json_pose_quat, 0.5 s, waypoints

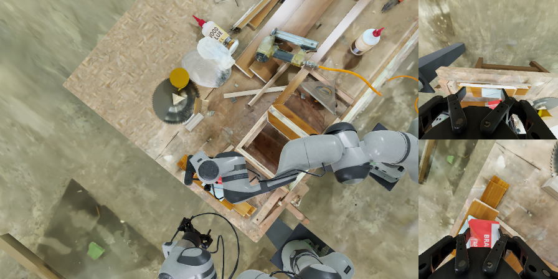R 551 272 97, -4 6 -100, 52 -85 -7, 68. L 448 455 150, 1 -44 -90, 100 3 0, 88. Camera 583 227 1494, 5 -5 -100, -77 -64 0
{"right": {"position": [0.551, 0.272, 0.097], "rotation": [0.032, -0.963, -0.269, 0.010], "gripper": 0.068}, "left": {"position": [0.448, 0.455, 0.150], "rotation": [0.163, 0.678, 0.699, -0.157], "gripper": 0.088}}

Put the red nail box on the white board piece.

{"right": {"position": [0.525, 0.299, 0.096], "rotation": [0.032, -0.999, -0.027, 0.002], "gripper": 0.028}, "left": {"position": [0.447, 0.455, 0.149]}}
